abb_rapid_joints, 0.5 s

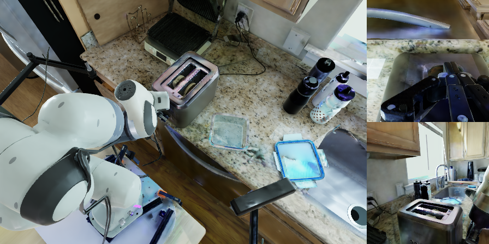R joints 19 -24 -12 -176 -41 170 47, 342 91 90, 32 -1 -95, 2 100 0, 0. Camera 40 -292 984, 34 29 -90, 64 -77 -1
MoveAbsJ [19.0,-24.0,-11.5,-176.0,-40.7,169.7,47.2], vmax, fine, tool0;
g_MoveTo 0.0;

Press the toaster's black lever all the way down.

MoveAbsJ [19.7,-23.5,-12.8,-175.8,-41.1,169.8,47.5], vmax, fine, tool0;
g_MoveTo 0.3;
